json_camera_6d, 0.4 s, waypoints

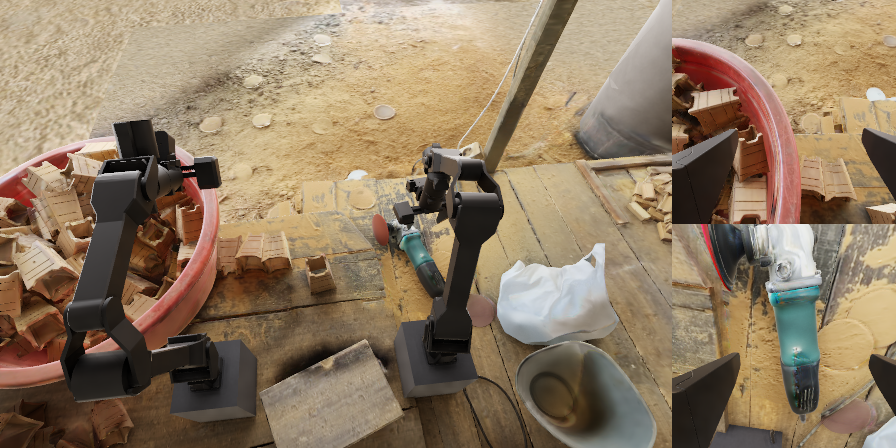R 252 -2 1006, 0 59 80, 97 -19 14, 86. L -327 -111 751, -6 -26 96, 99 -10 4, 86. Camera 1009, -2 -56 -83
{"right": {"position": [0.252, -0.002, 1.006], "rotation": [-0.236, -0.781, 0.578, 0.972, -0.192, 0.138], "gripper": 0.086}, "left": {"position": [-0.327, -0.111, 0.751], "rotation": [-0.085, -0.959, -0.270, 0.994, -0.099, 0.040], "gripper": 0.086}}

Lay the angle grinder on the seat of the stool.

{"right": {"position": [0.252, 0.005, 1.015], "rotation": [-0.227, -0.784, 0.578, 0.974, -0.187, 0.128], "gripper": 0.086}, "left": {"position": [-0.327, -0.111, 0.751], "rotation": [-0.085, -0.959, -0.270, 0.994, -0.099, 0.040], "gripper": 0.086}}
